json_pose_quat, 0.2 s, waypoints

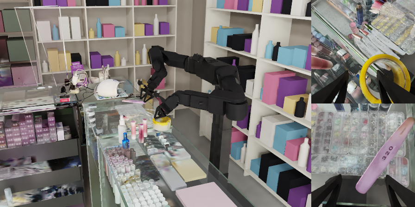R 376 -251 31, 58 2 -82, 3 -100 0, 73. L 434 196 90, 48 -47 -74, -71 -71 0, 47. Camera 987 1688 742, -32 -88 -34, -94 34 0
{"right": {"position": [0.376, -0.251, 0.031], "rotation": [0.008, -0.953, -0.015, -0.304], "gripper": 0.073}, "left": {"position": [0.434, 0.196, 0.090], "rotation": [0.137, 0.861, -0.357, 0.334], "gripper": 0.047}}

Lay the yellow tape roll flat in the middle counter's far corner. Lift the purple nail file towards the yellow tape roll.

{"right": {"position": [0.384, -0.262, 0.017], "rotation": [0.000, -0.955, -0.005, -0.296], "gripper": 0.074}, "left": {"position": [0.434, 0.197, 0.087], "rotation": [0.138, 0.861, -0.358, 0.332], "gripper": 0.046}}
